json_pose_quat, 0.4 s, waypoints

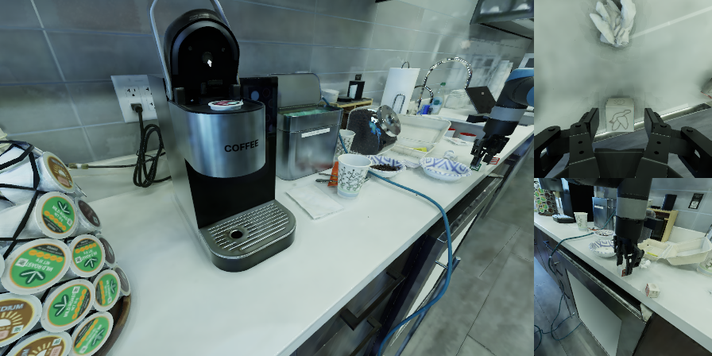R 510 -445 33, 0 0 -100, -31 -95 0, 50. Camera 364 613 353, 72 -50 -48, -57 -82 0
{"arm": {"position": [0.510, -0.445, 0.033], "rotation": [0.001, 0.988, -0.155, 0.001], "gripper": 0.050}}

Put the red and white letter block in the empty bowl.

{"arm": {"position": [0.510, -0.444, 0.028], "rotation": [-0.001, 0.988, -0.155, -0.002], "gripper": 0.000}}
